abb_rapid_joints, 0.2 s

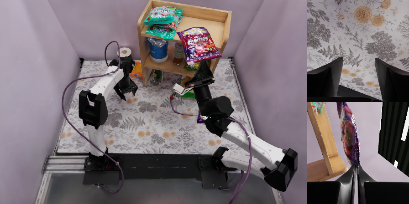R joints 45 55 46 37 25 -107, 285 -159 466, 86 27 43, -43 -6 90, 1. L joints -19 114 103 -74 -8 -57, 360 178 120, 12 11 -99, 61 -79 -1, 58. Camera -177 21 951, 51 1 -86, 0 -100 -2
T_ROB_R: MoveAbsJ [45.1,55.0,45.9,37.5,24.9,-106.6], vmax, fine, tool0;
T_ROB_R: g_MoveTo 1.0;
T_ROB_L: MoveAbsJ [-19.0,114.1,102.6,-73.8,-8.4,-56.7], vmax, fine, tool0;
T_ROB_L: g_MoveTo 57.7;

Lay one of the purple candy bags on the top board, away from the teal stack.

T_ROB_R: MoveAbsJ [44.0,62.1,52.8,42.3,31.4,-108.8], vmax, fine, tool0;
T_ROB_R: g_MoveTo 0.0;
T_ROB_L: g_MoveTo 57.3;
